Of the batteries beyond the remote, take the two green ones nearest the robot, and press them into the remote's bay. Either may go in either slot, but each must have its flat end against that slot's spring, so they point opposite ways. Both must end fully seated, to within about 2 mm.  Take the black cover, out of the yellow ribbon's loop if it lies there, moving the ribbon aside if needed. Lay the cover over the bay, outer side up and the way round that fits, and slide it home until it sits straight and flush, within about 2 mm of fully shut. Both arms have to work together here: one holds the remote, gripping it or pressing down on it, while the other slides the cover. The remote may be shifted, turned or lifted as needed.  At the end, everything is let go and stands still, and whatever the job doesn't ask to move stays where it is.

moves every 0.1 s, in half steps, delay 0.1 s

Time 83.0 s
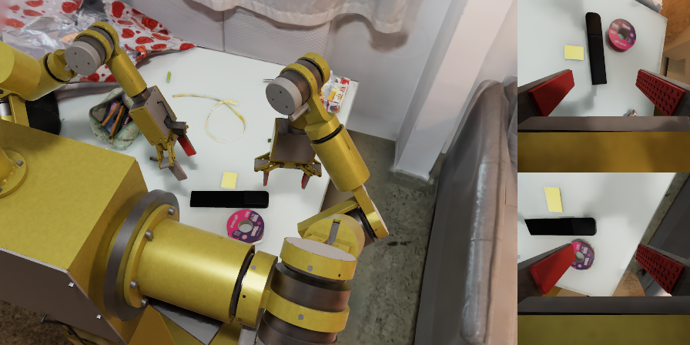C553 R513723408490599500599510497081e550689365 L457723421540587473488476404083e358685435

hold
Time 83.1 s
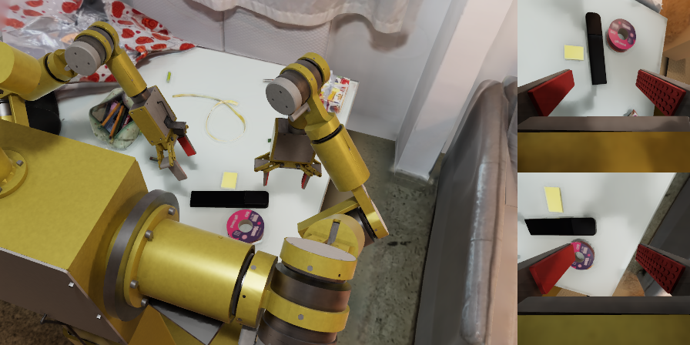C553 R513723408490599500599510497081e550689365 L457723421540587473488476404083e358685435

done
